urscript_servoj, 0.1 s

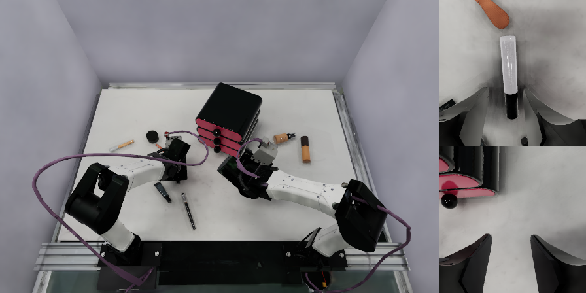R joints 56 87 55 -33 49 78, 273 -87 120, 79 -18 -59, -41 -87 -28, 43. L joints -30 94 46 -19 -16 -30, 291 180 18, 47 7 -88, 9 -100 -3, 42. Camera -147 7 965, 51 0 -86, 0 -100 0
servoj([0.9760, 1.5246, 0.9649, -0.5763, 0.8578, 1.3541]) # right
rq_move(131) # right
servoj([-0.5165, 1.6411, 0.7969, -0.3261, -0.2862, -0.5297]) # left
rq_move(134) # left

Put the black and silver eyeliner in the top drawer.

servoj([0.9734, 1.5241, 0.9654, -0.5902, 0.8574, 1.3503]) # right
servoj([-0.5194, 1.6586, 0.7746, -0.2853, -0.2885, -0.5301]) # left
rq_move(131) # left
